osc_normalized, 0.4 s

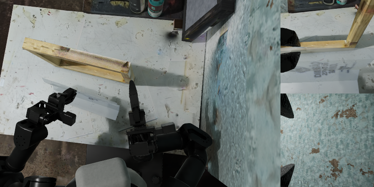R 440 -70 588, 97 20 16, 15 2 -99, 92. L 418 218 249, 48 -34 -81, -80 21 -56, 9. Camera 289 -111 1448, 12 1 -99, 5 -100 0

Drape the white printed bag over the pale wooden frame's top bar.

[0.000, 0.000, 0.000, 0.000, 0.000, 0.000, -0.99, 0.244, -0.048, 0.537, -0.047, -0.154, -0.011, 1.00]
